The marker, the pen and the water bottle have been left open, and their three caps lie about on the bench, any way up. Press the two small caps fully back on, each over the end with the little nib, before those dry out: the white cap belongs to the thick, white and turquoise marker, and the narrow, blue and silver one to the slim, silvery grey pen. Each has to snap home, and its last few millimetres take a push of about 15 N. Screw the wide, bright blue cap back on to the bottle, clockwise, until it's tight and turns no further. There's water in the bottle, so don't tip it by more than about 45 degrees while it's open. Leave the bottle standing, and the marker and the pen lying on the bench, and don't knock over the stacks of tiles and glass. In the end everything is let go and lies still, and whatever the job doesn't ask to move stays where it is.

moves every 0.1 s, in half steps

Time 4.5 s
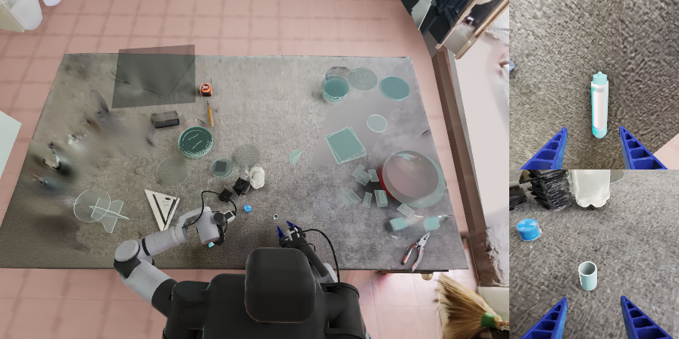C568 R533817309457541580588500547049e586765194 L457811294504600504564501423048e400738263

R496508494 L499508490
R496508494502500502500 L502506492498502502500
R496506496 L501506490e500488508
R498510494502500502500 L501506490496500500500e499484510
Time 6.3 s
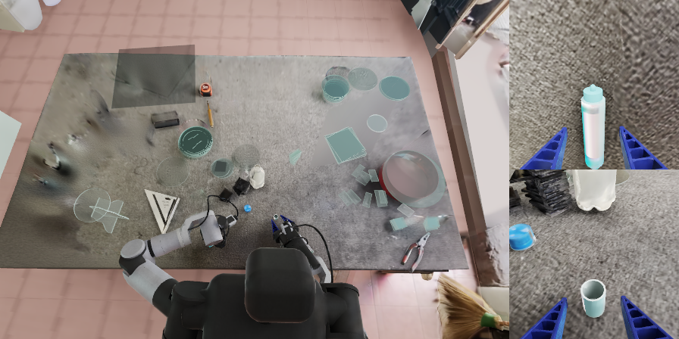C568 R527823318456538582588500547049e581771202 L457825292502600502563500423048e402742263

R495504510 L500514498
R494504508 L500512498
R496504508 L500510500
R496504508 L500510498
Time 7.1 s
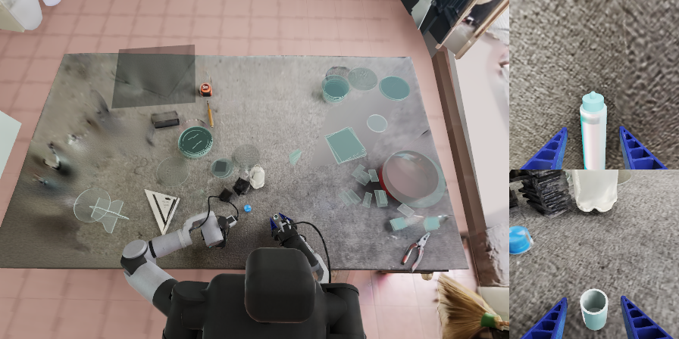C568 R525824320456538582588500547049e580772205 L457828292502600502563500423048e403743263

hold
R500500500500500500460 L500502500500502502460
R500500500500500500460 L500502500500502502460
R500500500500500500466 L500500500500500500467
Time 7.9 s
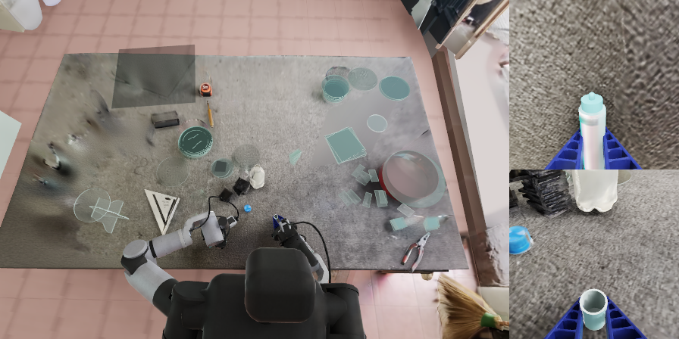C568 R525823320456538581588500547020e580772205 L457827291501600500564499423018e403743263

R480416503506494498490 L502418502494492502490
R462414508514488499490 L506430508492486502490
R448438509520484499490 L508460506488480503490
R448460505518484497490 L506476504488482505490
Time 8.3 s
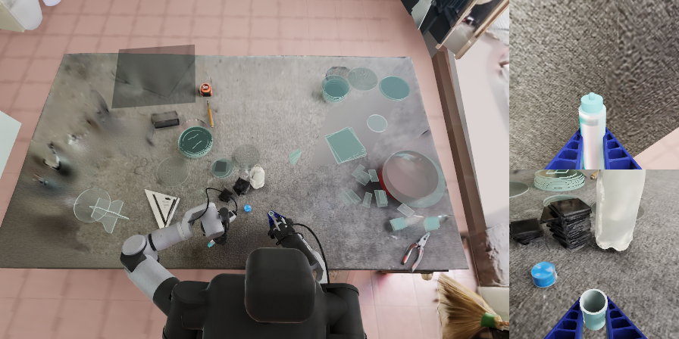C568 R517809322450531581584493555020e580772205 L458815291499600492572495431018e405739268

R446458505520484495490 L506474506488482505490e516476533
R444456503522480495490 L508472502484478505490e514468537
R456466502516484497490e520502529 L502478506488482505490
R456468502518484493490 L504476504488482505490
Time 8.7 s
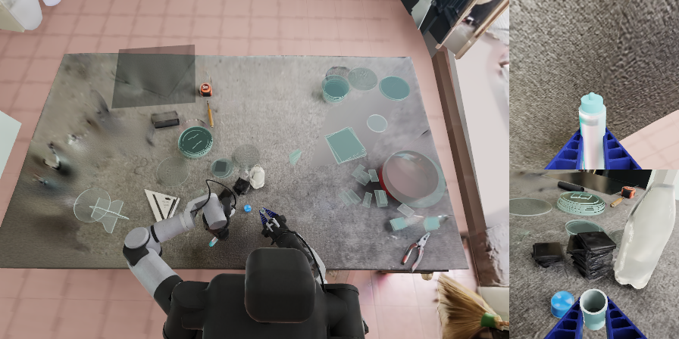C568 R508802323442523578577484562020e583773210 L459810291498599484580492441018e407736274

R444462501522480491490 L506470502484476505490
R460472500516486495490 L506478506488482503490e509466526
R462472500518486493490 L506474504488480503490e505456526
R450466501523480489490 L504462504484474505490
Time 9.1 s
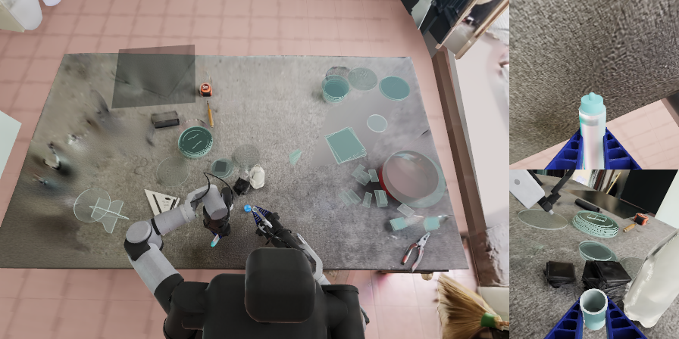C568 R498795323433515573567468567020e585774218 L461804291500596471590488458018e410730279

R442458501525478489490 L508452506484470503490
R446462499525478487490 L512450505484470501490
R446462497525476487490 L512448507484470501490e505458516
R448462499525476487490 L512446507484468501490e503450516
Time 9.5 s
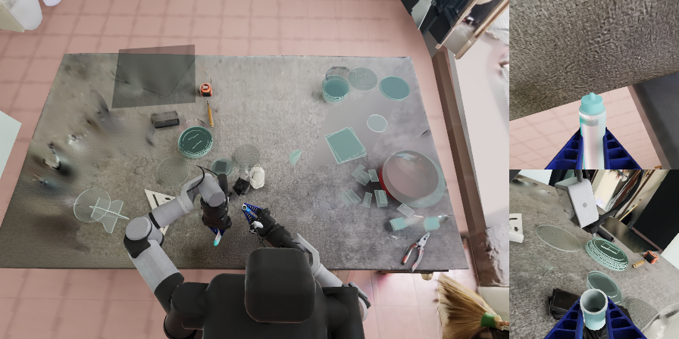C568 R486786323423509563551450569020e588773230 L464793291507591460597484481018e411724282

R450462499525478487490 L509442510486468499490
R450464497525478485490 L510436507486470495490
R454468494523478485490 L513430511488470493490
R460472496521480487490 L515430511489472491490e488454497
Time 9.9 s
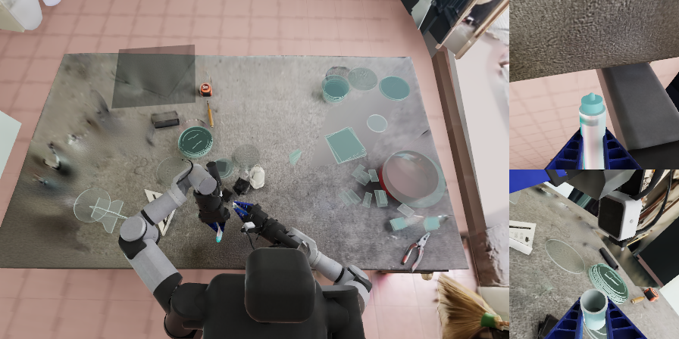C568 R477779323416507553537435566020e590771243 L466781292519587453598480502018e410719282

R474484497516486491490 L510452507494482494490e492456498
R476484497514488491490 L507456510494486494490
R476486497514488491490 L510450507493486488490
R476484497512488491490 L509450510497486488490
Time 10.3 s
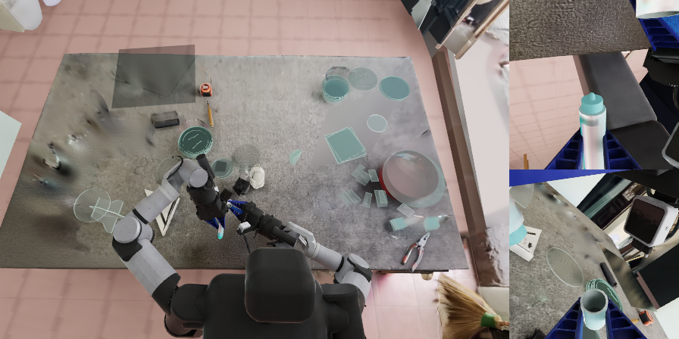C568 R471775322411507545524425561020e591767253 L469768294532582452595473516018e408712281

R482490497510490491490 L508460506497488490490
R490492499506494496490 L504478504498494494490e496474496
R487480481508492496490 L507476524497492490490e504476504
R478464463514488491490 L510466542495488486490
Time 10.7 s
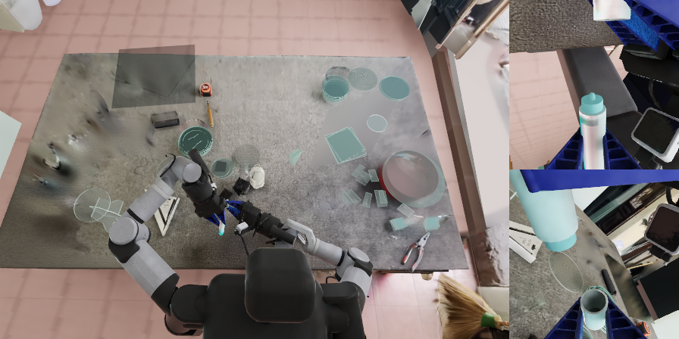C568 R468772320409509540517420557020e591764258 L470762297541578452591466523018e407708280

R482468471510490495490 L506478530497490490490
R493488490 L503494510
hold
hold
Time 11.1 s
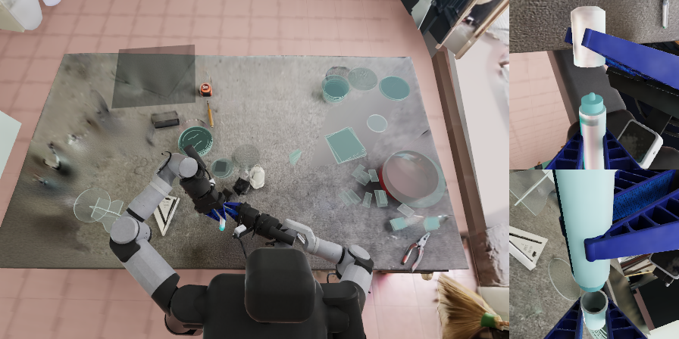C568 R466769318408509537514418555020e592762260 L471760300544577454590464526018e407708281

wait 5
R502500498 L498500502
R504498496
R502496494 L498504506
R500494492 L498506508
R501490488 L499508512e511488509
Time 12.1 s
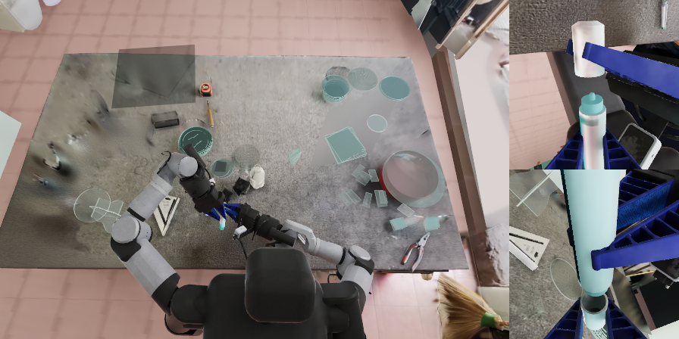C568 R467769317408509537514418555020e592762260 L471761301545576453589463526018e408708281

R501486484 L499510514e515486511
R499486482 L499510518
R501488484 L499512518
R499488482 L499512518
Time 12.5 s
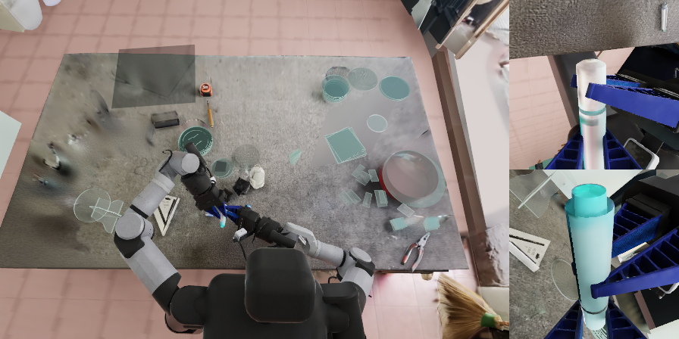C568 R467767314408510538514418555020e593763258 L471763303545575452589463526018e411707283

R497484478 L497512522
R495478472 L493514526e517490513
R492474468 L494516530e517488511
R500500500500500500490 L500500500500500500490
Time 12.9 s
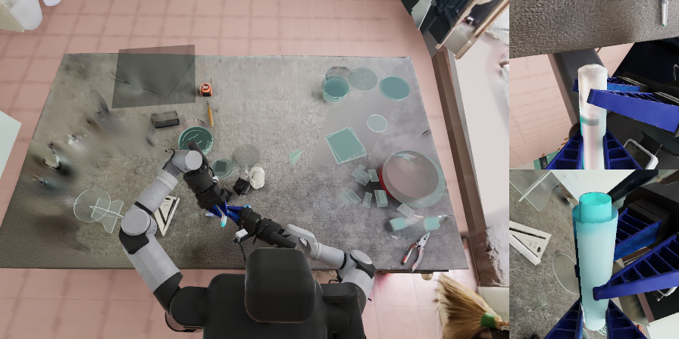C568 R469768314409512540513418555020e593764256 L472763304545574449589462524018e413707285

R500500500500500500490 L500500500
hold
hold
hold
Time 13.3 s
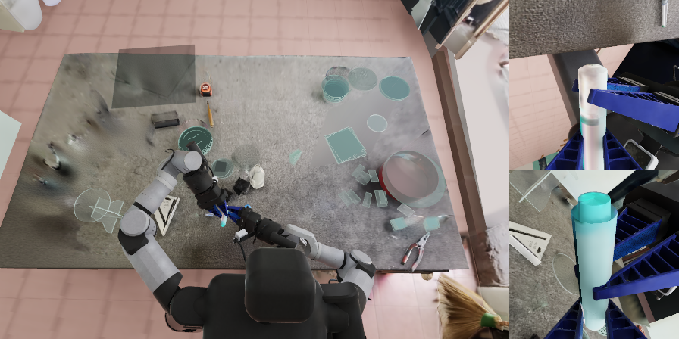C568 R469768314409513540513418555020e593764256 L472763304545574450589462524017e413707285

hold
R500498498500500500523
R500498498500500500523
R500498498500500500518
R504500500 L500500496
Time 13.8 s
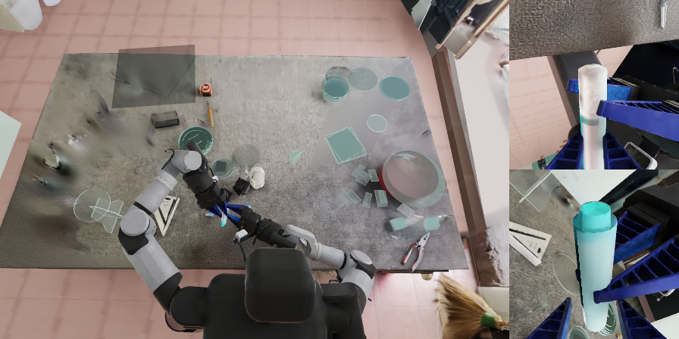C568 R469768313409513540513418556042e594764255 L472764304545574450589462525017e413706285

R531498488 L499506484502496506490
R559498479498502500500 L501514474503490510490e473472477
R557500481 L501514472503492510490e475472477
R556510489492508502500 L499528484505490514490
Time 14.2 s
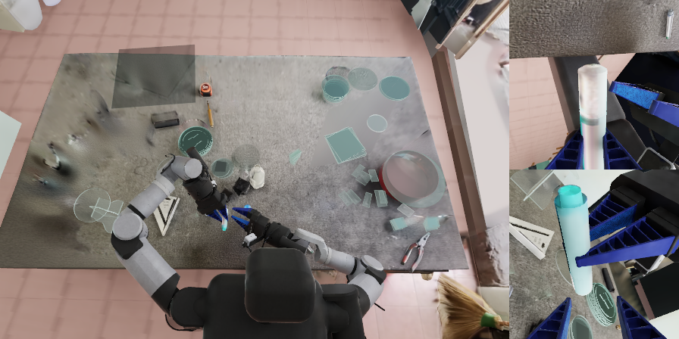C568 R479768310410513541514419557042e602761250 L472767301543578456590468530017e409703281

R564522495486514503500 L500544494509486516490
R560526497486512501500 L500544496507486514490
R560524499486512501500 L500544494507484514490
R564528501484516503500 L500548496507482516490
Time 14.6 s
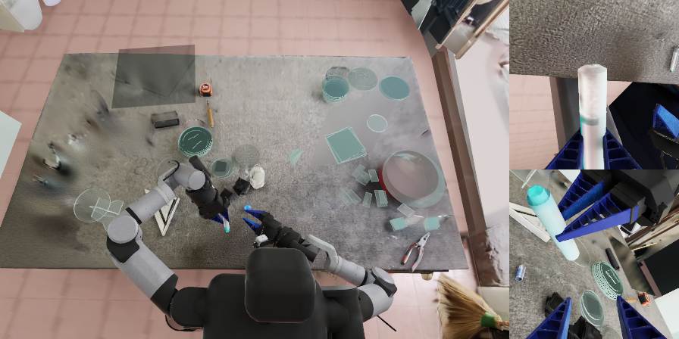C568 R490772309413516547520424562042e608760240 L472775301540585465589474539017e406702279

R560528499484514503500 L500544492505486516490
R560528499484514503500 L500544494507486516490
R564530499484516503500 L500548496509484516490
R560530499484514501500 L500544496507486514490
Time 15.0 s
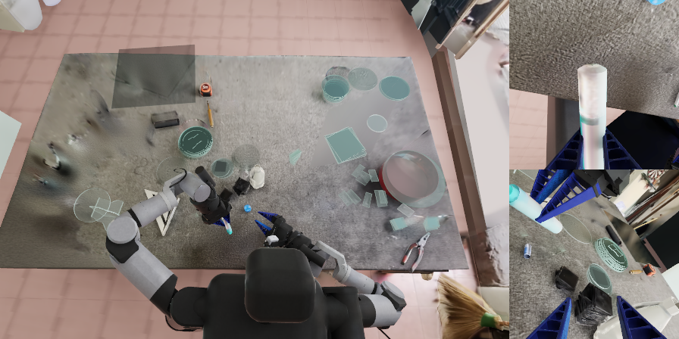C568 R504779309419521555530434569042e613756228 L472786301532591476585483550017e405702278

R560530495482514501500 L500546494507486516490
R564530493480516501500 L502552496509482518490
R552526491484514499500 L504540494507488514490e502516504
R549526487482514499500 L502544494507486516490e506522508
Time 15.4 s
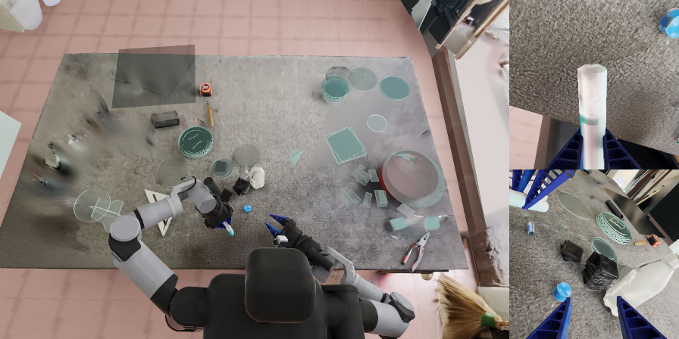C568 R515785307425528560537443573042e617752220 L472796301523596485580490560017e406704279

R555532483476516499500 L504558496509480518490
R539524488484512497500 L503540490505488512490
R539522488484512499500 L501540490505488514490
R551528483478516499500 L500556498509480520490
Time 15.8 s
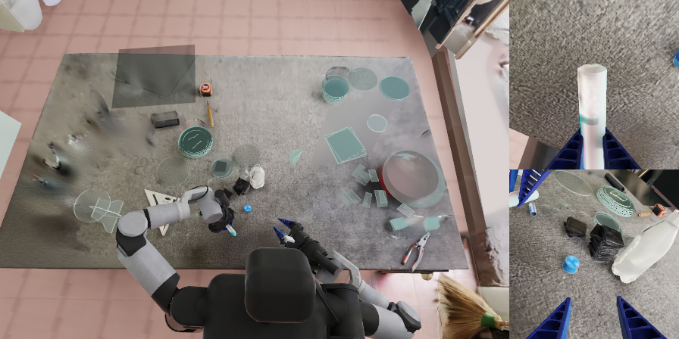C568 R525791304431537562545454577042e618748213 L472806302512599494571495570017e409707282

R539524488484512497500 L504538492505488512490
R539520488484512499500 L502538494505488512490
R547526486480514501500 L500550500509482518490
R539524488484510499500 L502542492505488514490
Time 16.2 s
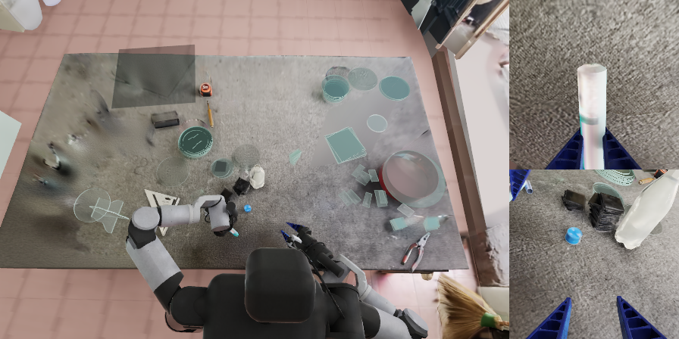C568 R533795301436545563551463578042e620744209 L472815302503600500564498577017e414711286

R528516493488508499500 L500536492500496506490
R524512493490508499500 L498536496500498504490
R522510493492506498500 L498534496
R518508495494504498500 L500526498500498502490e502528498
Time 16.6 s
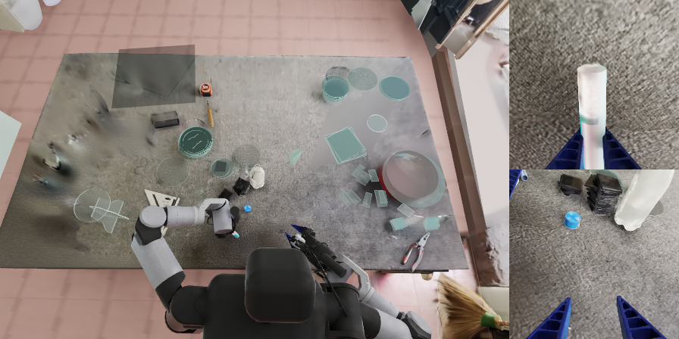C568 R538798300440550563555469577042e621741207 L472822301499600501562500579017e417716287

R514508495494504498500 L498520498e500524496
R512506495496504500500 L502516496
R510504497496502500500 L502514500
R508506500 L500512498500498500490
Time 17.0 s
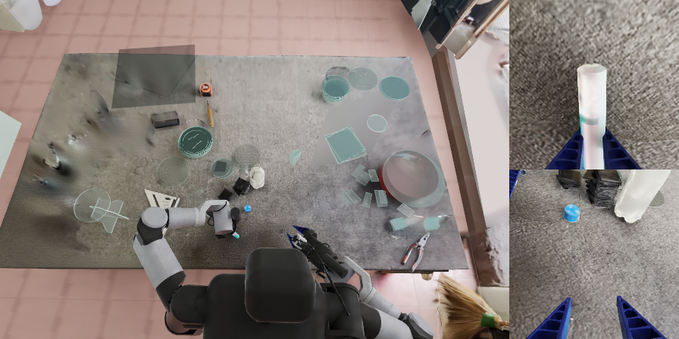C568 R540800299441552562557471577042e621740207 L472825301499600501561500579017e417719287

R508504502498502498500 L500512498
R510506499496504500500 L502512496
R508504498 L500512498500498502490
R506504500 L500508498
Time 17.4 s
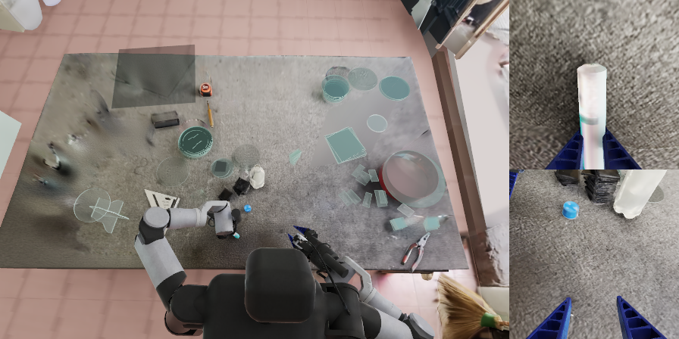C568 R541800299442553562558473577042e621740206 L472827301499600501560500580017e418721287

R506504500 L500504496
R504502500
R504502500
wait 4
L500500500500500500524
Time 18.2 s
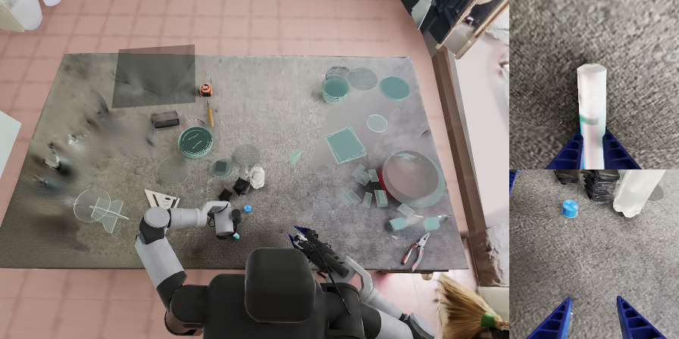C568 R541800298442553562558473577042e621739206 L472828301498600501560500580020e418721287

L500500500500500500524
L498498500500500500519
R502502500498502498500 L498496500
R516510491490506499500 L492468504500498500500
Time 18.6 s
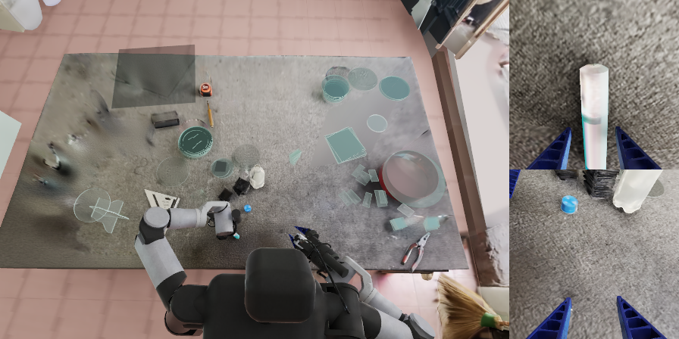C568 R542801298444555562559474577042e621739206 L471827300498600501560501580041e417720287

R523514485486510499500 L486440509498494498500
R525518485486510497500 L491436515
R523514485486510499500 L471462526500488496500
R527516485484510499500 L452482535496480492500
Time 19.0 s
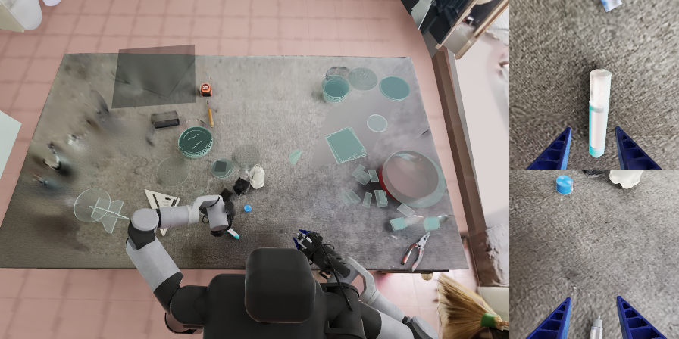C568 R548805295449562559564482574042e622737205 L466817303500600498554501584041e412714284

R527518483484510497500 L442490539496476494500
R529520480484510497500 L444492541495474490500e462502468
R529520478482512497500 L444492543495474486500e462506464
R525516485486510497500 L454494536497478490500
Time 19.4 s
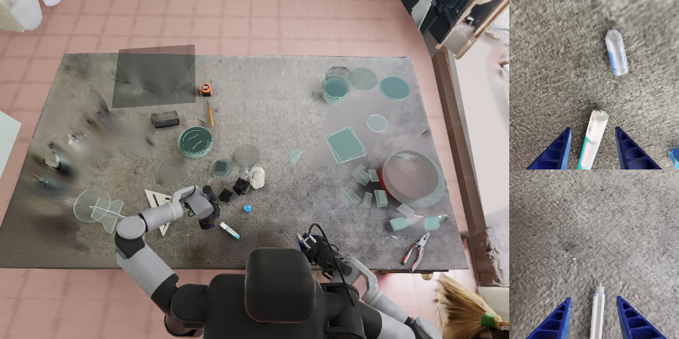C568 R554809291455570555570490571042e623735204 L455816311508600495539502592041e404713278

R521514485486508497500 L462494534499480488500
R523518481484510497500 L466494532497480486500
R519514485488508497500 L462494532497480488500
R511508489492506498500 L479494523500488492500
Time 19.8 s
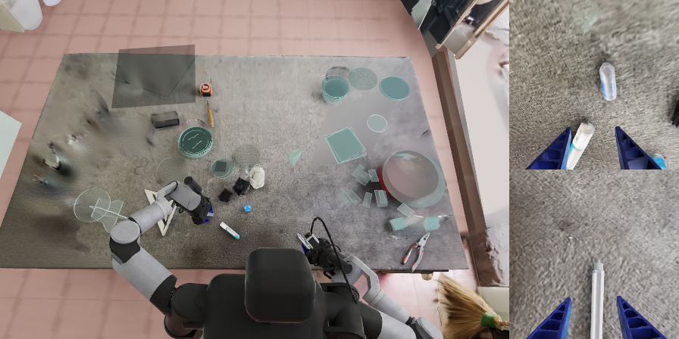C568 R558813288460576551574495567042e623734204 L448815316517598494527501596041e401714274

R512506491492506498500 L481496519500490494500
R511508489492504498500 L485496517500490492500
R512506491492504498500 L483496517500490492500
R512506493494504498500 L487496515500492494500
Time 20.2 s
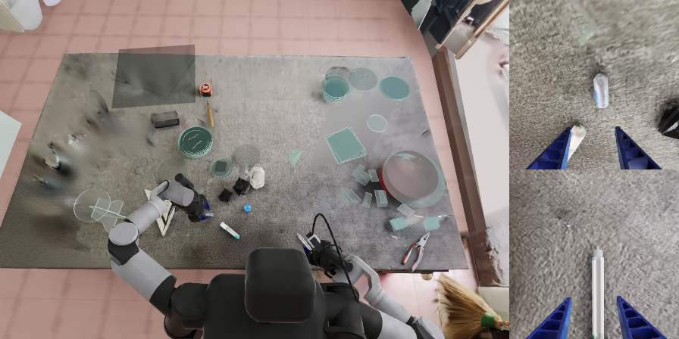C568 R560814286462579548576498565042e624733205 L445814319523597494521501598041e400714273

R508506498496502498500 L489496513500494496500
R508506496496504498500 L491496511500496496500
R508506496496504498500 L491498511500496496500
R506504496 L493498510500494496500
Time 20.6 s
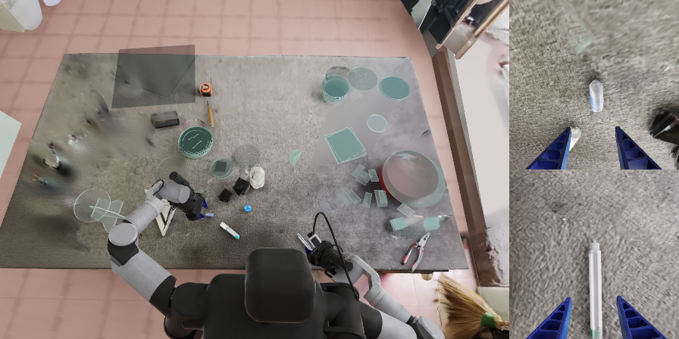C568 R562815285463581547578499563042e624733205 L443814320526596495518501598041e400715273

R506504496496502500500 L493496510500494496500
R506504496 L496496508
R504502498 L498498504
hold
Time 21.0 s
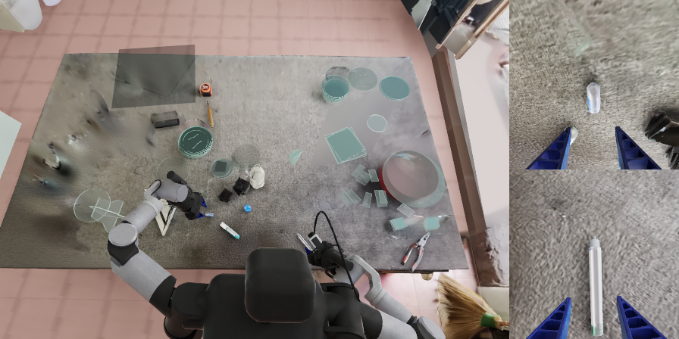C568 R562815284463581545578500562042e624734205 L442814321527596495516501599041e400716273

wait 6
R491520513 L504524502
R483536521 L508542500
R485538521 L506546496500498500500
R493522512 L500526498
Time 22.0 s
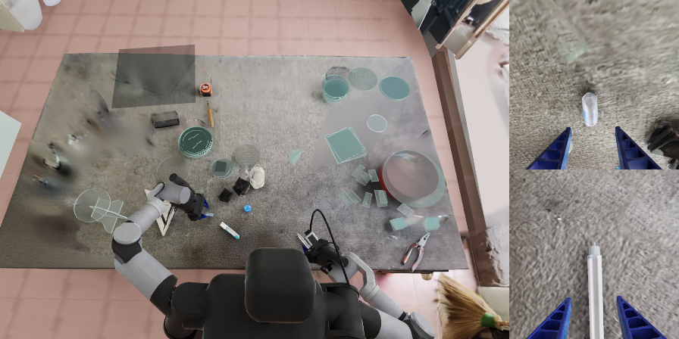C568 R560821288464581546578500562042e621740207 L444820322528596496515500599041e401719274

R493518510 L502522496
R491520511 L504524498
R493518510 L504524496
R494516508 L502520498
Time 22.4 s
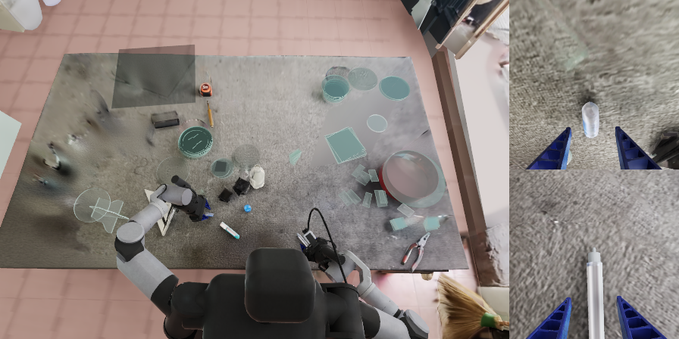C568 R558825290464581546578500562042e620744209 L445824321528596496515500599041e402721274

R494514508 L502516498
R496512506 L500514498
R496510504 L500512500
R496510504 L500512498
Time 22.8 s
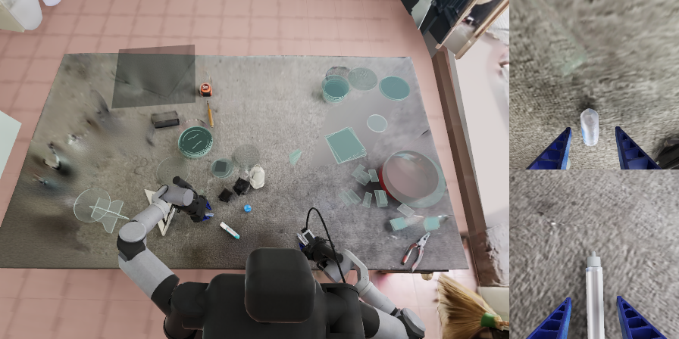C568 R558827291464581546578500562042e618746210 L446827321528596496515500599041e403723275

R496508504 L500512498
R496508506 L500512498
R498506504 L498508498
L498504498
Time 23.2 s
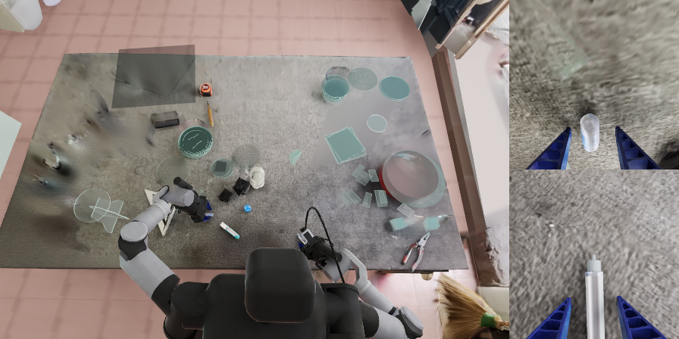C568 R557828292464581545578500562042e618748211 L446828321528596496515500599041e404724275

hold
hold
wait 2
R500500500498500500460 L498502498500500500460
R500500498498500500460 L498502500500500500460
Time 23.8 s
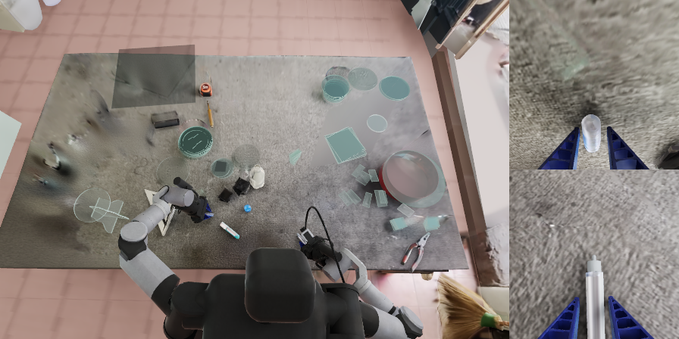C568 R557828292463581545578501562020e618748211 L446828321528596496515500599020e404724275

R500500500500500498473 L498502500500500500473
R500500500500500500489 L500502500500500500485
R498500498500500500489 L500502500500500502485
R502500498500500498489 L500502500500500502485
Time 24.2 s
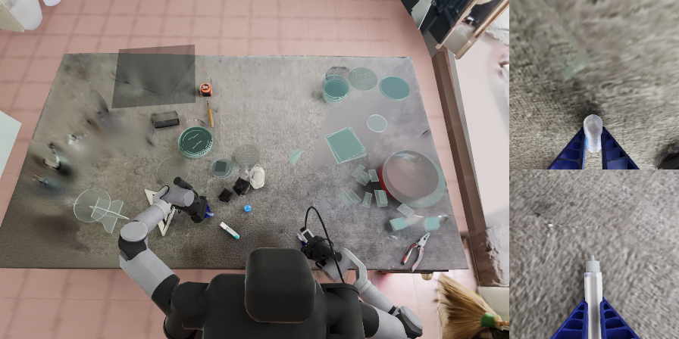C568 R557828292464582545578500562012e618747212 L446828321527596496515500599015e403723275

R490464501496498504490 L514462501502506498490
R482426503494496508490 L528424503502510496490
R473438517495490510490 L553432509504516494490
R465474514491488515490 L569462508506520492490
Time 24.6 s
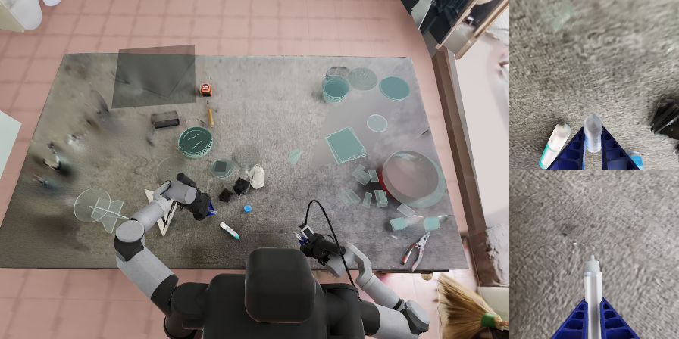C568 R552818292456581538575510565012e622744217 L453818321530595495523498597015e403719276

R469490516489490515490 L572476504506522492490
R485496511494494506490 L542484504504514496490
R481494511494494506490 L544484502506514496490
R466490506489490513490 L560480501508518494490
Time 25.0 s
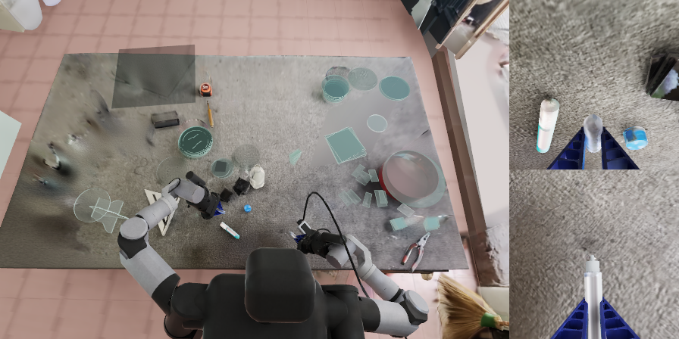C568 R546817293447580529570521569012e623744225 L464815322532594494534494594015e406719278

R463486514487488513490 L576474500509520489490
R481492511492494506490 L544482502506512494490e506510504
R475488511494494508490 L544484498508510494490e502510500
R458482506487492513490 L560482491512514491490
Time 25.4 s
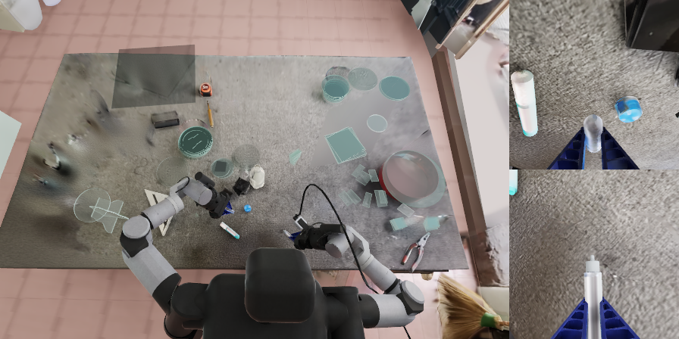C568 R539814294439577519563533570012e621745233 L475812321536593497543486589015e408720280

R453478513487490513490 L573478488516518491490
R473488511492494506490 L546484494510510495490
R466484510490496507490 L543484488512510495490
R450474505485492511490 L553484485518510493490
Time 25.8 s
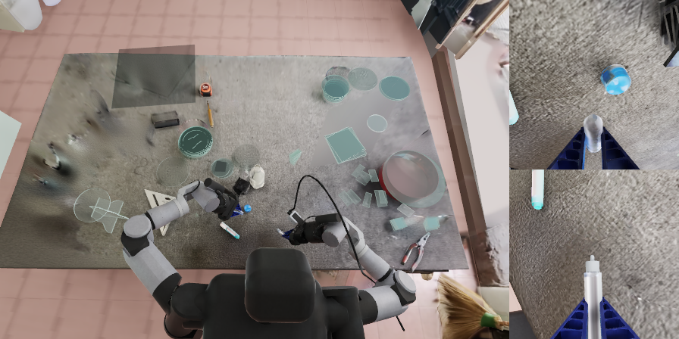C568 R533811295434574510558542570012e619748240 L484809320539592502549477584015e408720280

R446470509487492513490 L561480481518512491490
R470484510492496506490e477518525 L535488486510508495490
R474492509496498504490 L527492487506504498490
R473490513496498502490 L529492484506504500490
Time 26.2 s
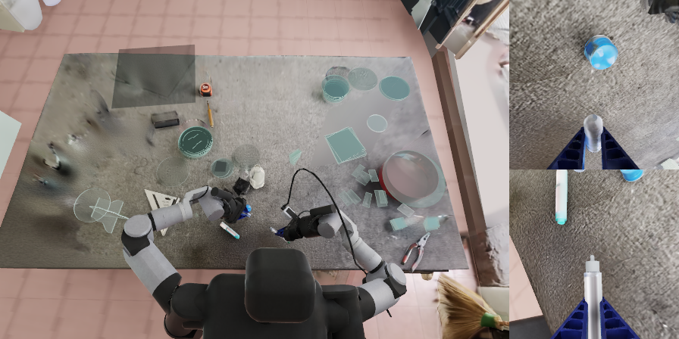C568 R524807296429570502552551568012e613752247 L493807317543590509552467579015e409720281

R473490513496498502490 L531492482506504498490e504512500
R477492511 L525494489506504498490e502512498
R482496507498498502490 L519496487
R486496507 L516494491502502498490
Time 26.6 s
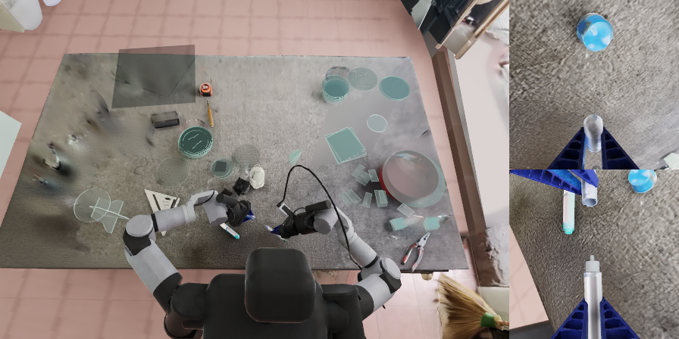C568 R519805298428569499550553568012e610753251 L498806314544589511553464577015e409721281

R488496507498500500490 L512494493
R490496505 L512496495502500500490
R490498505498498502490 L512496495504502500490
R490498505 L510496493
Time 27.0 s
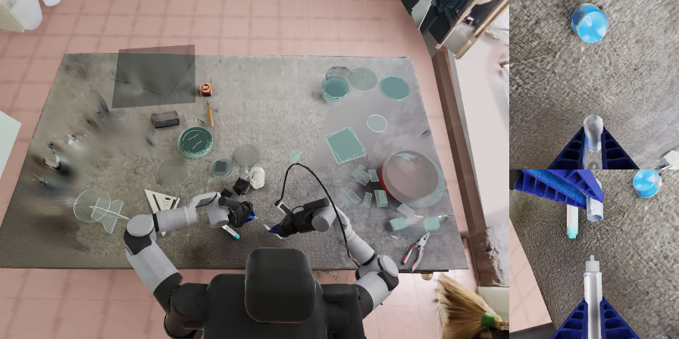C568 R517804299427568498549555568012e609754253 L500806313545589512554463576015e410722281

R492498504 L510496493
R494498502 L508498496
L504498498
hold
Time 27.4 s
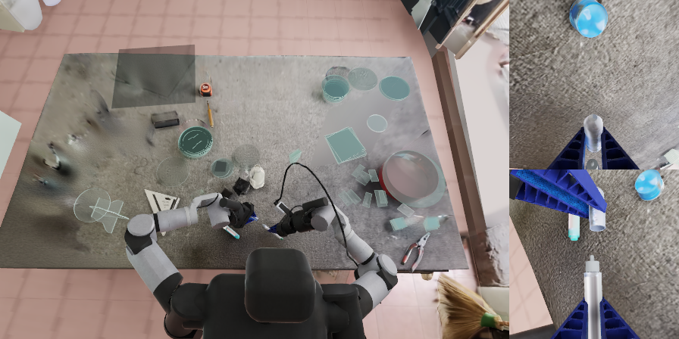C568 R516804299427568498549555567012e608754254 L501805313545589512554462575015e410722282

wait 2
R500502504 L500498498
R500502506 L500496494
R496502506 L502498494
R492500506 L506500496
